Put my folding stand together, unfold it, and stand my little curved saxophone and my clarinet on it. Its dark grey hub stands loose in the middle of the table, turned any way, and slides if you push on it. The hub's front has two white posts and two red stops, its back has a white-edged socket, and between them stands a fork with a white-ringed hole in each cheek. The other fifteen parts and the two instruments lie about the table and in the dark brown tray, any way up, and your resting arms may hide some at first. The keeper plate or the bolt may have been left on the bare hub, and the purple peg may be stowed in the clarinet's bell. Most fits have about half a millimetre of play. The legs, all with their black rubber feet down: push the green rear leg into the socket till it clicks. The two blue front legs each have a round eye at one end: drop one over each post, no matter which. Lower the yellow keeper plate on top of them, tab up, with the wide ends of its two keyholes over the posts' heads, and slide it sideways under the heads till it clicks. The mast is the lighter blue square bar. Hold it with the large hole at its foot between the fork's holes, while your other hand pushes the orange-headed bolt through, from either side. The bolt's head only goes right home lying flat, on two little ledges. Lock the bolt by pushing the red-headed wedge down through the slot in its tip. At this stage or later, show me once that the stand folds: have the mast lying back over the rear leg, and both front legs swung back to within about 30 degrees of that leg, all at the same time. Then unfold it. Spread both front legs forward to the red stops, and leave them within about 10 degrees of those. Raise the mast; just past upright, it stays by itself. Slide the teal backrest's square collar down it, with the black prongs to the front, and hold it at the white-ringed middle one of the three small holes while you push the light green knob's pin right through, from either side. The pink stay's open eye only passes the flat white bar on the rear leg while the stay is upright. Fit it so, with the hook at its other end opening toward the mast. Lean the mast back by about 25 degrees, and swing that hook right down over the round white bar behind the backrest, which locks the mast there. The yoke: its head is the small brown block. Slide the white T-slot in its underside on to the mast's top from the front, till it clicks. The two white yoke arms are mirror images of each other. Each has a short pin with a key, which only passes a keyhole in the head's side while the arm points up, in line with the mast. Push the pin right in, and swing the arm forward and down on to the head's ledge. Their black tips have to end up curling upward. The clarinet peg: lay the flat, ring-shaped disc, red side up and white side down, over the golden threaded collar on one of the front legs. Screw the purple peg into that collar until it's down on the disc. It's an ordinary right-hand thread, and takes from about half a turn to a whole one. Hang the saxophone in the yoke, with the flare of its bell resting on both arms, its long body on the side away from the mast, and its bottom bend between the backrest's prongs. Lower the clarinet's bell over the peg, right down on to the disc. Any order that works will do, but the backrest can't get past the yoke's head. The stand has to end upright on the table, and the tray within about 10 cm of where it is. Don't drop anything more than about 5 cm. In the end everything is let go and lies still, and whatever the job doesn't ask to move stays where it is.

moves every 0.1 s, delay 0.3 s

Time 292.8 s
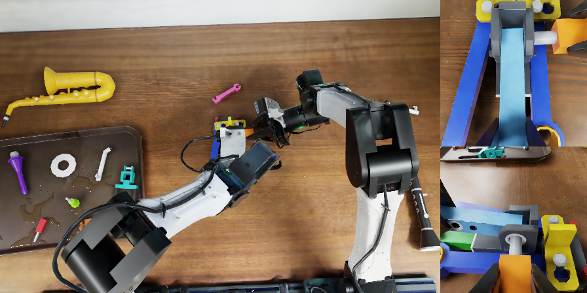C569 R516712338408537486487503599022 L508712321500583556600495508017

R518501504503502497490 L482498509503494505490
R517501504504502498490 L482498509503494505490
R517501504504502498490 L482498509504494505490
R517501504504502498490 L482498509504494505490
R517501504503502498490 L482498509503494505490
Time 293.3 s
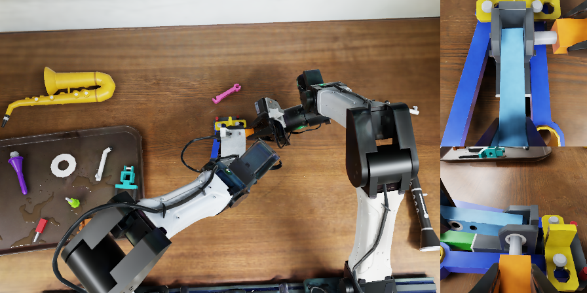C569 R516712338408537486487504599022 L508712321500583556600495508017

R517501504503502498490 L482498509503494505490
R517501504504502498490 L482498509504494505490
R511501502502502499490 L482498509504494505490
R506501499501501500490 L482498509503494505490
R506501499 L482498509503494505490
R511501499501502500490 L482498509504494505490
R515501499501503500490 L482498509504494505490
R517501499501504500490 L482498509503494505490
R520501499502504499490 L482498509503494505490
R521501499502504499490 L482498509504494505490
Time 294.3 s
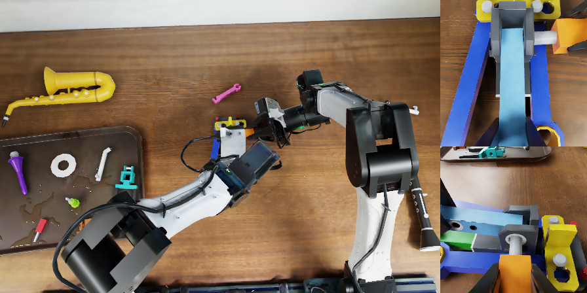C569 R516712338408537486487503599022 L508712321500583556600495508017

R524501499502505498490 L482498509504494505490
R527501499502505498490 L482498509503494505490
R528501499502506497490 L482498509503494505490
R527500500502505496490 L481498509504493505490
R525500500503505496490 L480498509504493505490
